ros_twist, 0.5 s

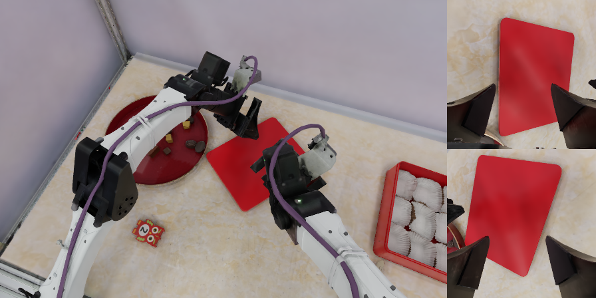R 456 -34 87, 73 0 -68, -35 -86 -37, 89. L 566 82 81, 37 -65 -66, -54 -73 42, 87. Camera 152 1 750, 43 15 -89, 33 -94 0

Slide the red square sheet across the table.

right_twist: {linear: {x: 0.001, y: -0.002, z: -0.002}, angular: {x: -0.02, y: -0.01, z: 0.02}}
right_gripper: {position: 0.089}
left_twist: {linear: {x: -0.001, y: 0.001, z: -0.002}, angular: {x: 0.00, y: 0.00, z: 0.00}}
left_gripper: {position: 0.088}
